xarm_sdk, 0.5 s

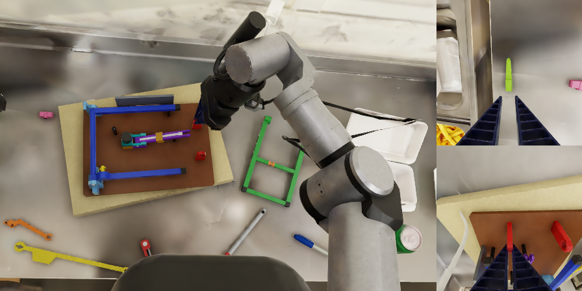R 476 -47 91, -4 26 -97, -99 -13 0, 8. L 483 445 55, 24 16 -96, 4 -99 -15, 22. Camera 142 10 878, 32 -13 -94, 1 -99 14
right.set_servo_cartesian([475.9, -47.2, 90.9, 179.9, 15.2, -82.3])
right.set_gripper_position(65)
left.set_servo_cartesian([482.8, 444.6, 54.9, -170.9, -14.0, -0.1])
left.set_gripper_position(182)

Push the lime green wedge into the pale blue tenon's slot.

right.set_servo_cartesian([476.0, -47.3, 90.9, 179.9, 15.1, -82.2])
right.set_gripper_position(0)
left.set_servo_cartesian([483.1, 446.7, 39.3, -170.8, -13.7, -0.1])
left.set_gripper_position(194)
